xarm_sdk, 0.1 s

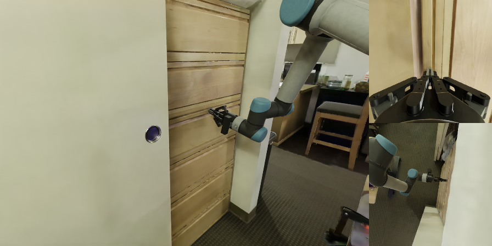R 780 -41 447, 99 0 16, -16 0 99, 1. Camera 190 708 734, 69 -63 -35, -68 -74 1
arm.set_servo_cartesian([780.3, -41.5, 446.7, 81.1, 0.0, 89.9])
arm.set_gripper_position(12)

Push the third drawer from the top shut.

arm.set_servo_cartesian([772.8, -39.7, 442.8, 80.8, 0.2, 89.9])
arm.set_gripper_position(311)
